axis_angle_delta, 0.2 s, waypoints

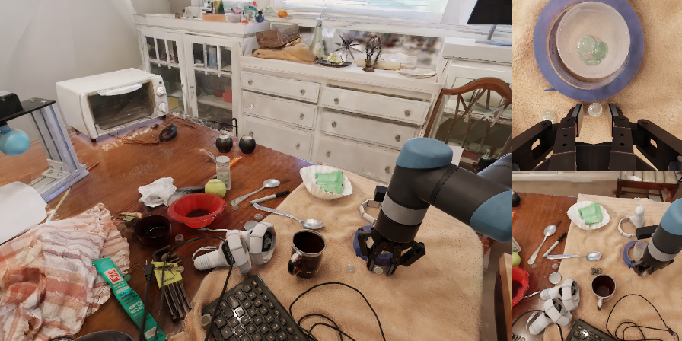R 367 -9 32, 0 0 -100, -97 -25 0, 30. Camera 377 503 552, 45 -71 -54, -84 -55 2

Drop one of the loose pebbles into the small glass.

position: 0.0 0.0 -0.2; rotation: 0.14 0.39 -0.91 0.6; gripper: 0.0
